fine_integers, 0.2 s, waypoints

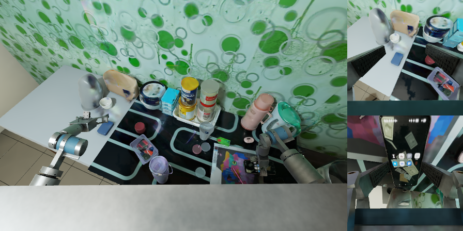R 346 -500 187, -3 -33 -94, 100 -9 0, 77. L 574 408 399, 75 2 -66, 2 -100 -2, 92. Base. Camera 55 -2 1149, 57 0 -82, -1 -100 0
34636,-49994,18671,21312,19528,-3715,7732,57395,40823,39947,-28425,-126,-12836,9216,0,0,0

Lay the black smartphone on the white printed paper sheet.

31785,-48097,20009,21551,19049,-3941,6645,57396,40819,39945,-28421,-127,-12843,9216,-7,1,-1
